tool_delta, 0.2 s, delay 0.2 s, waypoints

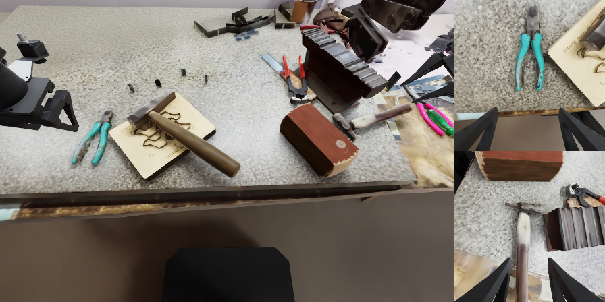R 419 312 340, -58 81 -1, -36 -25 90, 42. L -318 308 231, 0 99 11, 100 0 -4, 70. Base. Camera 431, 2 86 50, 100 -2 0

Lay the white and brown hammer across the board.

R482487519501498502502 L500500501500500500501 B500500499
